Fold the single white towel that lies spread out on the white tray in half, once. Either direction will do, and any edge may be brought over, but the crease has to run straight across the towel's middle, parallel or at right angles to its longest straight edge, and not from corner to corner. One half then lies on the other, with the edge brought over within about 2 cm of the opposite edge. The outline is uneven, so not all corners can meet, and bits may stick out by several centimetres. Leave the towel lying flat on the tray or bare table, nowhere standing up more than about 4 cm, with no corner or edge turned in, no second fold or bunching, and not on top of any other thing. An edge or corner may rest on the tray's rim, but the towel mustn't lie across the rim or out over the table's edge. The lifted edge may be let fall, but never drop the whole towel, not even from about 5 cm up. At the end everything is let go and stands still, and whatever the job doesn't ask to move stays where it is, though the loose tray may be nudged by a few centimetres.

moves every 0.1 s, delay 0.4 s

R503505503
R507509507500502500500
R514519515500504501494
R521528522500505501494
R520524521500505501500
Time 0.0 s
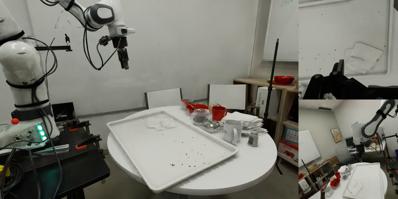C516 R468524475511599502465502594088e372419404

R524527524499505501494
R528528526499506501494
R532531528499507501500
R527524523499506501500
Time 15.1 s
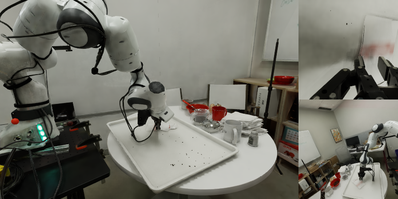C516 R509608473501582557501443582030e455472384

R501458499472501502531
R502458502472502502534
R504460503473502502524
R507464504476501502515
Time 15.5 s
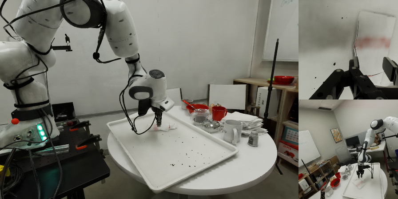C516 R511600472502590543500457590050e451459397

R509469505478501503506
R509479504484501503500
R509488503490501503500
R506499498494500503500
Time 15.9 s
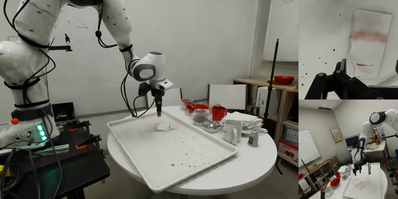C516 R512586475502599517501483599085e440444419

R503507494496500503500
R500511492496500503500
R499512494497499503500
R498511495497499503500
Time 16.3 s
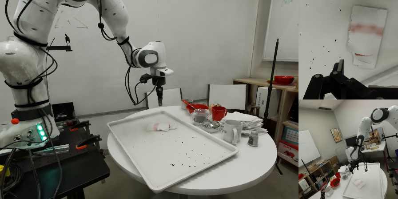C516 R514575479503600503502497600088e433440427

R498511496497499503500
R499511498498499503500
R501509500
R502507501
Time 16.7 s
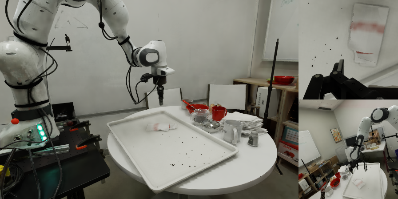C516 R515575478503600502503498600088e433440427

R503504501
R502501501
hold
hold
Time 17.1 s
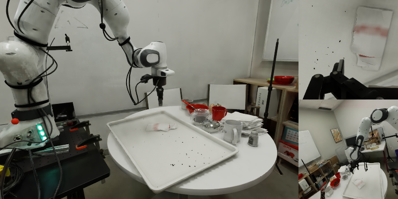C516 R514577477500600500502500600088e434441427

R499498499
R498499499
R498499499
R498499499
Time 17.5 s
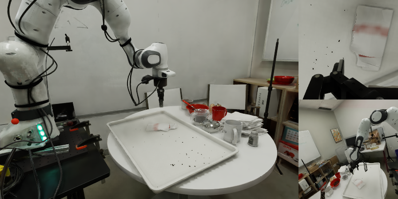C516 R515578478500600500502500600088e435442428

R498499500
R498499500
R498499500
R498499500
R498499499
R498499499
R498499499
R498499499
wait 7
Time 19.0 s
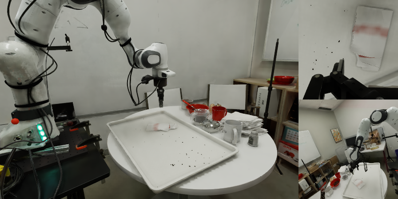C516 R515578478500600500502500600088e435442427

hold
hold
hold
